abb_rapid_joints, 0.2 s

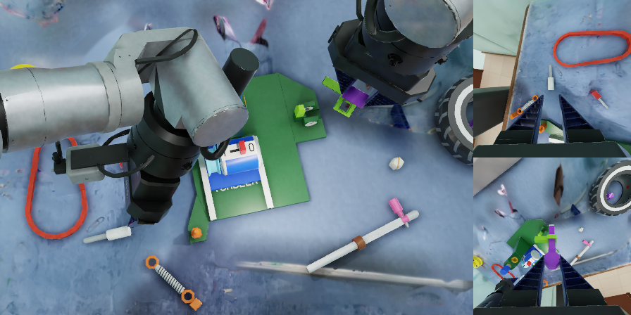R joints 77 -156 -100 -88 -107 83 -12, 424 -177 192, 8 4 -100, -50 -86 -8, 30. L joints -101 32 -100 -79 112 92 -71, 294 129 61, -35 41 -84, 94 16 -31, 34. Camera 155 -2 858, 27 -3 -96, -1 -100 3
T_ROB_R: MoveAbsJ [76.7,-155.7,-99.7,-88.4,-106.8,82.8,-11.7], vmax, fine, tool0;
T_ROB_R: g_MoveTo 29.9;
T_ROB_L: MoveAbsJ [-101.4,32.2,-100.0,-79.1,112.5,91.8,-70.7], vmax, fine, tool0;
T_ROB_L: g_MoveTo 33.8;

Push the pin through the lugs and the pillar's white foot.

T_ROB_R: MoveAbsJ [79.7,-158.2,-100.9,-76.8,-115.3,84.3,-8.8], vmax, fine, tool0;
T_ROB_R: g_MoveTo 0.0;
T_ROB_L: g_MoveTo 32.9;
